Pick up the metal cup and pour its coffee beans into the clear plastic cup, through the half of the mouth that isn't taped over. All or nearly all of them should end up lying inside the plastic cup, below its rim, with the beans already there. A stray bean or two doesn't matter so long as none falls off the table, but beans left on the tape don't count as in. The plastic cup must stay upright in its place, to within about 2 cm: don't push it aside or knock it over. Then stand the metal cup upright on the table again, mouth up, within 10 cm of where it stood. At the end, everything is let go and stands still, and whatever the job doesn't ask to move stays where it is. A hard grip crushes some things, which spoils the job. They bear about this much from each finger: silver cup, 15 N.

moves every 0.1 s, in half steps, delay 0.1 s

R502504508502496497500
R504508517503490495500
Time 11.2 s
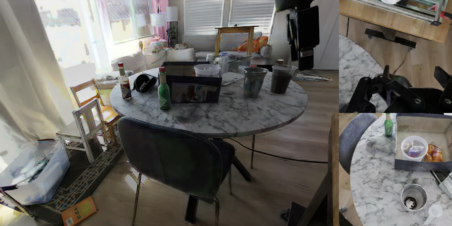C529 R570525338526596487456500410088e655414305

R508516533506480487500
R510524549509470482500
R510530563509460478500
R506532574511456474500
R502532579511454471500
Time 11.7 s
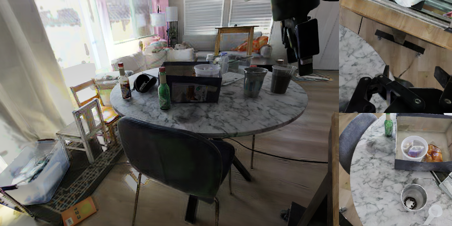C529 R574528344535594497470508405088e651413307

R500532583511454471500
R499532584511452471500
R498532586511452471500
R500532587510452473500
R501532585510454473500
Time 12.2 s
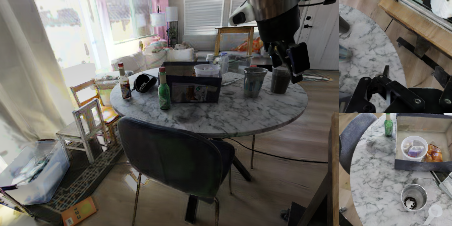C529 R577535359550584520505520402088e639413313

R501532585510454473500
R501532585511454471500
R499534584511454471500
R500536583510454473500
R503538582510454473500
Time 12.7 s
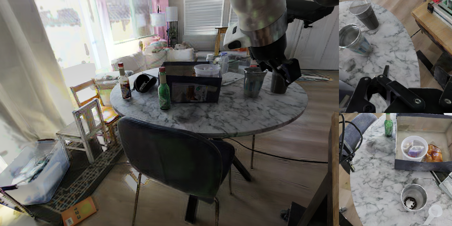C529 R579541374555572543537525410088e629414319

R506538581510454473500
R510538579510454473500
R510538579510454473500
R511540577510454473500
R511540577510454473500
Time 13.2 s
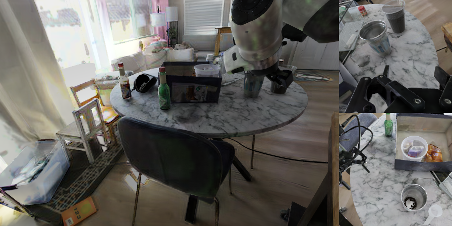C529 R581547388551557565566523428088e621417325

R512542578510456473500
R513544577510456473500
R513546577510456476500
R513548574510458476500
R509538553507472485500
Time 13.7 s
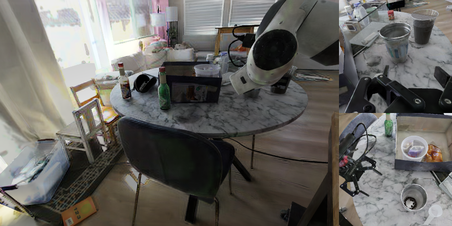C529 R583553402537543582588513454088e614420332

R509534546507476488500
R506528544507476488500
R506524546509476489500
R510518537508482491500
R510516532509486494500
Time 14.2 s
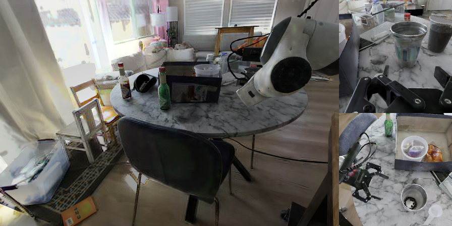C529 R584559408527538588595506468088e610423337

R508514529508488495500
R506512528508488495500
R506510528508490495500
R509510527507490497500
R507510526507490497500
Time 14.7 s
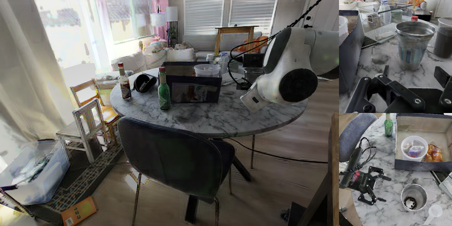C529 R584562412521534592597501478088e607426340

R510510525507490497500
R509506520506494499500
R509504515
R506500513
R504498512
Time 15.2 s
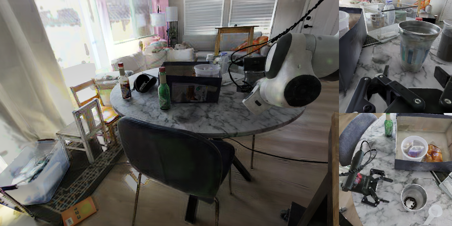C529 R585563414518533593598498482088e605427342

R504498512
R504498512
R505498510
R505500508
hold
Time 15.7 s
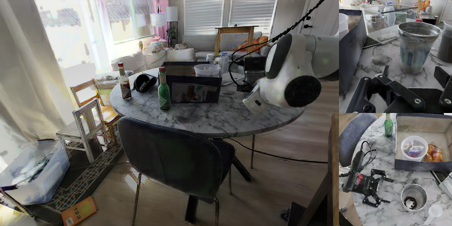C529 R585563415517532593598500482088e605427342

hold
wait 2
R501504506
R506506513500502500500
R515516533500508500500
R523526550500510500500
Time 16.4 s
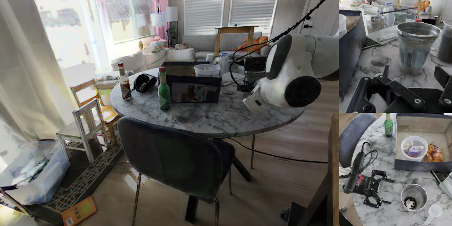C529 R586563416518531593598500481088e605428343

R525532565500512500500
R525538570500514500500
R521540568497512501500
R515538563497508501500
R510536560496504502500
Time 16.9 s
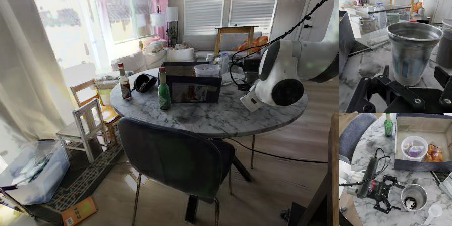C529 R593567428525529592597500474088e603432350

R506534558
R504532550
R503528544
R499524532
R495520523
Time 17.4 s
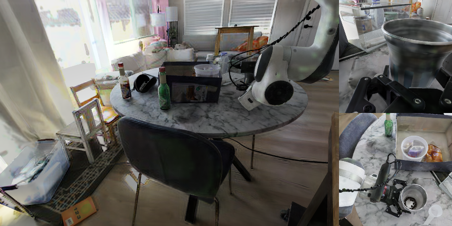C529 R595570437525529592596500473088e602436355

R493514512494500501495
R491512506494500501495
R491508504
R491506504
R493490503499500502500
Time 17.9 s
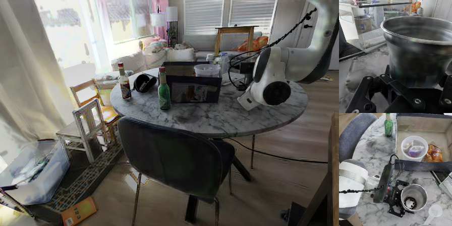C529 R595571439525529592596500473083e602437356

R496476502503500499500
R504440493506504499500
R510406485507510497500
R531388454504526498500
R553382420502540497500
R558394399500542496500
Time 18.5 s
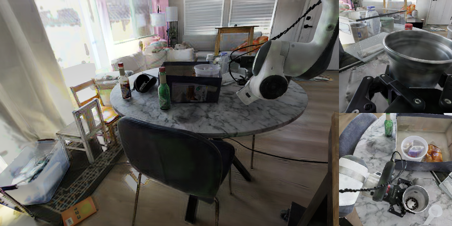C529 R599562437535527590593502463083e605432352

R558410392499540494500
R555428400499536494500
R559438405499536494500
R560442408497536493500
R560444408496536495500
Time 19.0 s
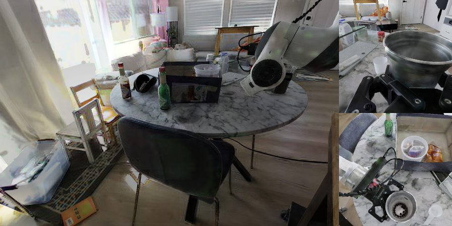C529 R609552422557526578581503441083e611425343

R555444407496536495500
R551446414496532495500
R544450422496528495500
R536458435496522495500
R530464444495518497500
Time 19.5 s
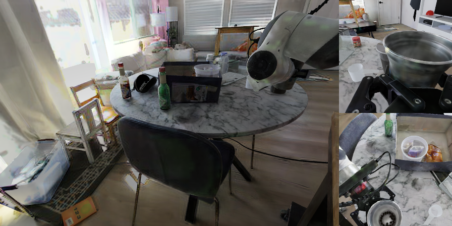C529 R617546410571526565567503426083e614422338

R526466450495514497500
R522468453495512497500
R520468456496512495500
R517470458496510495500
R513474464495508497500
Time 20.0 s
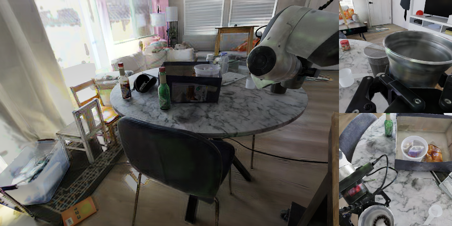C529 R621544405576526560561503421083e616420336

R512474465495508497500
R513474464495508497500
R513472464495508497500
R511474467495506497500
R508476472495504497500
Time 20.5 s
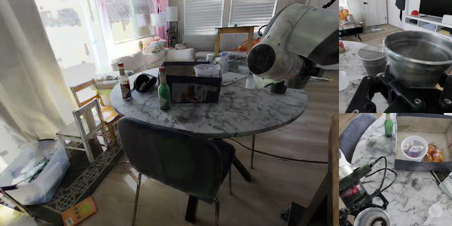C529 R623544403578526557558503419083e617420335

R506478475495502497500
R503478476495502497500
R503480476495502497500
R503482480
R501486487
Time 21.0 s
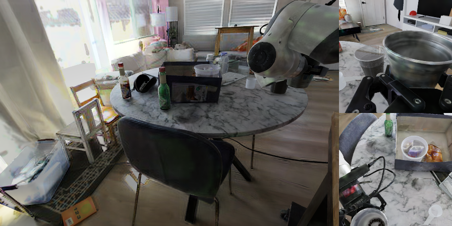C529 R623542400579526556557501418083e618419333

R501492494
hold
hold
R501504503
R501504503
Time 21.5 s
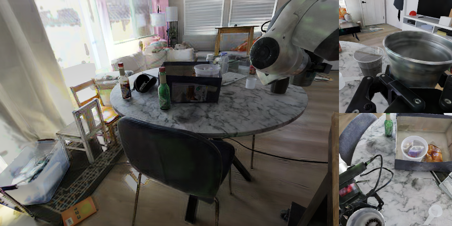C529 R623540399579526556558501418083e620418332

R501504503
R501504503
R501504503
R501504503
R501504503
R501504503
R501504503
R499504502
R499504502
R498502503
R498502503
R498500503
R498500503
R498500503
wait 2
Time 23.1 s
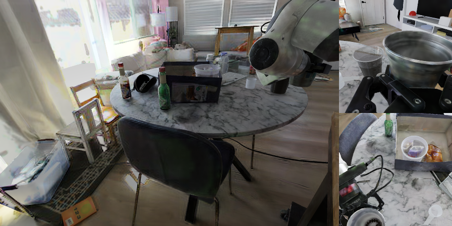C529 R623541399579526555557500418083e620418332

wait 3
R503498502496500495500
R506498506491500492500
R514494511477500483500
R523492517465500476500
R531490522457500471500
R537488523454500469500
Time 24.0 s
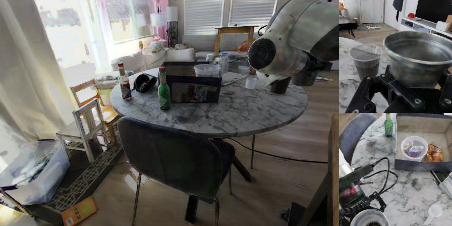C529 R626540401582526552556485419083e620418334

R543490525452498468500
R545492526452498468500
R549492528450496467500
R551492532451496465500
R552494535451496465500
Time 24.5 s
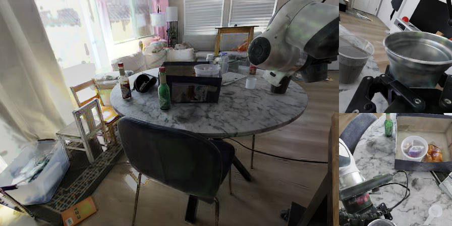C529 R636539405587523544549452427083e620419337

R550494536451496465500
R547496539450496467500
R544496539450496467500
R541494540450496467500
R537494542450496467500
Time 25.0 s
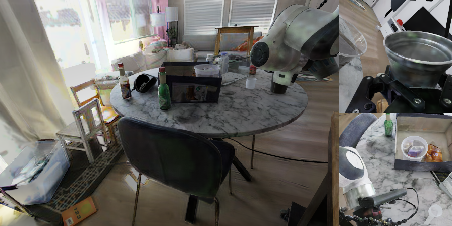C529 R646538411591517538537425445083e620421342

R532494543450496467500
R526494545450496467500
R516492546450496467500
R511490547450496467500
R498490548450498467500
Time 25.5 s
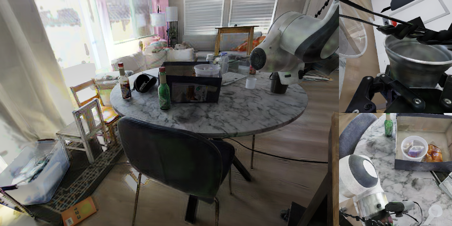C529 R652537417594509534520407470083e617424348

R490488550448498465500
R484486544452498468500
R481484538455496470500
R485484528462496474500
R486484522467496477500
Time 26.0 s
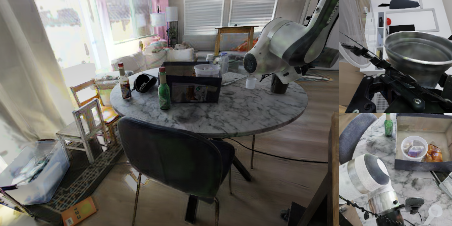C529 R651535424595501532502400497083e614428353

R487484518472496480500
R485484517476496482500
R483484515477496483500
R482486514479496485500
R482486514478496486500
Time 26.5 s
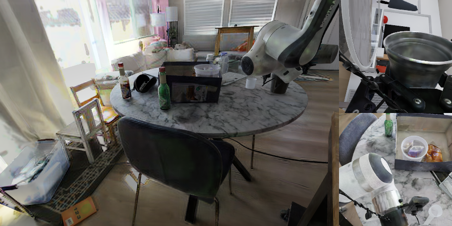C529 R651533425595497532494401508083e612430355

R480486513478496486500
R480484513479494485500
R479484515479494485500
R479484515479494485500
R477484514479494485500
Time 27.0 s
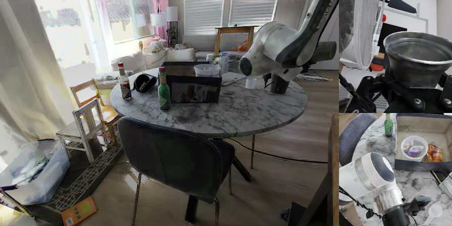C529 R650532427594494532487403519083e611431355

R478486512481494486500
R478486512482496487500
R480488509485496490500
R480490509488496493500
R482492506492494495500
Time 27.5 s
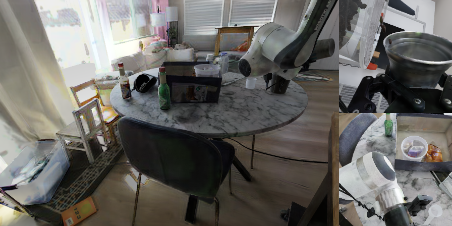C529 R649531428594492533483405526083e611431356

R482492506494494494500
R483492504494494494500
R483492504494494494500
R486494503495496497500
R490496501
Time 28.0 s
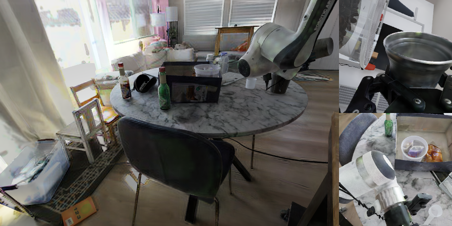C529 R648530429594491534481406528083e610431356

R497498501
hold
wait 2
R497494501502500504500
R489490503506498509500
R471482505514496518500
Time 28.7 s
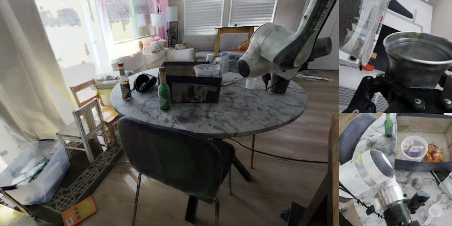C529 R646530429593491535480406528083e610431355

R455474507520492529500
R442470506527490540500
R434472504531488548500
R435478502534488552500
R438486497533488553500
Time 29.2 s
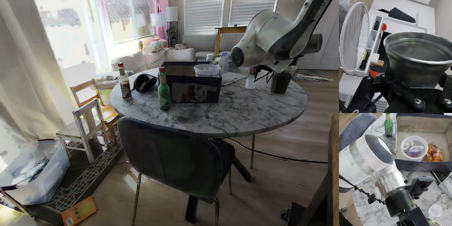C529 R635524433591501542495401514083e614426349

R441498492533490553500
R445506489532490555500
R447514486532490555500
R450518485532490555500
R450520485532490555500
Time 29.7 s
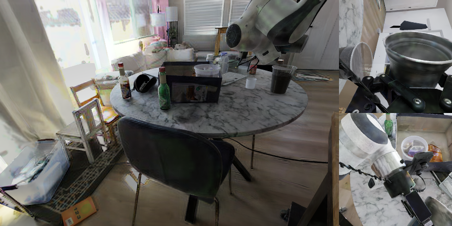C529 R624523436585516550519402498083e618422343

R452524486533490553500
R453526489533490553500
R453530492534488554500
R457532494535486553500
R458536492534486552500
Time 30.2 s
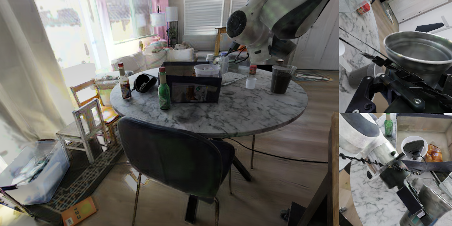C529 R614527437575528560547413482083e621419339

R460538492533486553500
R461542490533488553500
R463544491533488553500
R466546490533488553500
R469550490530488554500
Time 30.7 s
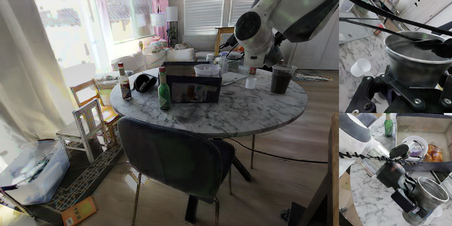C529 R606533438560533573570434472083e622419338

R471554489530488554500
R473558490530488554500
R476564492527490555500
R479572492527490555500
R479576492525490554500
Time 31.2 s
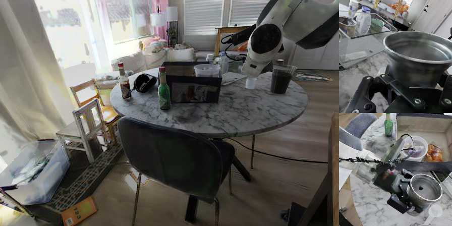C529 R600539439543531585587463469083e621420339

R481586493525490554500
R483590494525490551500
R487598494518494542500
R490602494515496533500
R490592494510500522500
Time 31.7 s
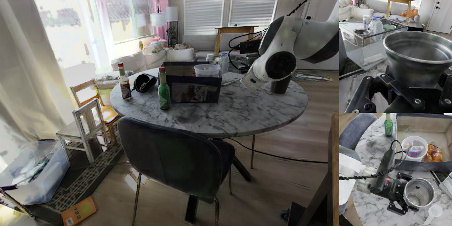C529 R597552439528527592596491473083e614425346

R489580498506500518500
R489566498503502514500
R492556497503502511500
R495550497501502510500
R496550495498502511500
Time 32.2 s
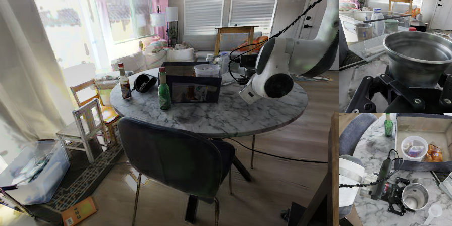C529 R595563439526525593596496474083e606433353

R497548493495502511500
R500546493494502510500
R500538493495502511505
R500530493495502511505
R498522485495502511500
